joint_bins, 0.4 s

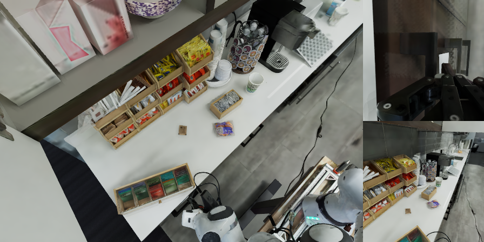R joints 89 60 -34 -116 -3 169 -17, 407 416 -119, 44 -20 -88, -90 -4 -44, 0. Camera 390 517 1037, 33 -29 -90, -65 -76 0

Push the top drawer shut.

128 128 128 128 128 128 128 0
